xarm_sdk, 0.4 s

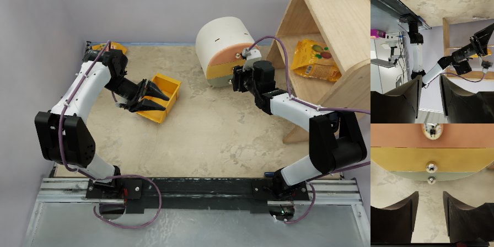R 417 -173 141, 87 25 -43, 28 -96 0, 43. L 225 116 254, -16 -76 -63, 97 -25 5, 34. Camera -168 31 879, 46 1 -89, 1 -100 -1
right.set_servo_cartesian([417.4, -172.7, 140.9, -179.9, -64.6, 16.1])
right.set_gripper_position(415)
left.set_servo_cartesian([225.1, 115.5, 253.6, 175.3, 51.0, 72.1])
left.set_gripper_position(324)

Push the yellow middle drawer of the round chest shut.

finish()
